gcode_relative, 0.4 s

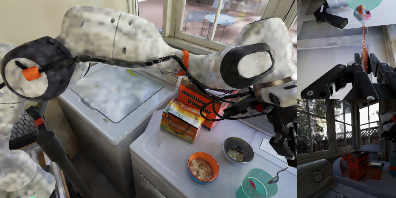R 652 -493 299, -1 -62 -78, 100 4 -5, 18. Camera 235 -459 685, 41 62 -67, 83 -56 0

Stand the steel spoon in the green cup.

G91 G1 X4.4 Y1.7 Z-55.4 A0.0 B0.0 C0.0 S0.0
